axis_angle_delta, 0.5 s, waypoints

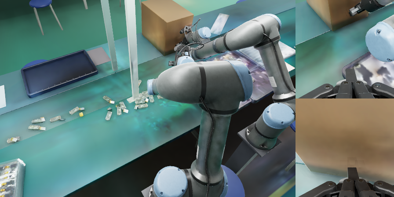R 853 -358 68, 71 12 -69, 17 -99 0, 0. L 555 -134 196, 67 -42 -62, -53 -85 0, 0. Camera -161 495 956, 56 -33 -76, -50 -87 0

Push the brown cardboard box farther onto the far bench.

right position: -0.2 -1.2 -4.3; rotation: -0.18 0.96 0.21 0.1; gripper: 0.0
left gripper: 0.0
